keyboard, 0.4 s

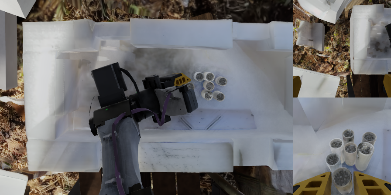R 63 816 -60, 83 47 28, 28 7 -96, 21. L -313 480 -167, -2 88 48, 100 1 1, 93. Camera 869, -3 99 -10, 100 3 0

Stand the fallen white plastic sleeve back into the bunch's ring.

R> x11
